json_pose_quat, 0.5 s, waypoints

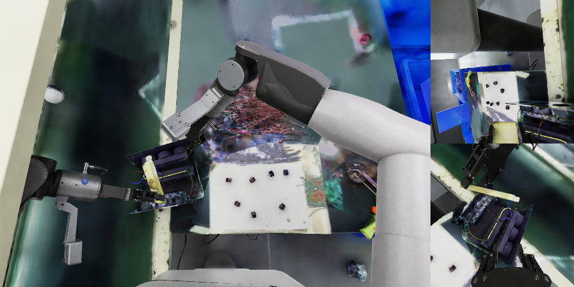R 373 106 188, -32 54 -78, 75 65 13, 35. L 228 167 184, -7 -78 -62, 7 61 -79, 46. Camera 157 8 848, 31 1 -95, 0 -100 -1
{"right": {"position": [0.373, 0.106, 0.188], "rotation": [0.271, -0.374, -0.866, -0.193], "gripper": 0.035}, "left": {"position": [0.228, 0.167, 0.184], "rotation": [0.017, -0.049, -0.898, 0.437], "gripper": 0.046}}

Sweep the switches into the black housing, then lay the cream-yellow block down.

{"right": {"position": [0.348, 0.101, 0.213], "rotation": [0.205, -0.210, -0.929, -0.227], "gripper": 0.036}, "left": {"position": [0.229, 0.167, 0.184], "gripper": 0.000}}
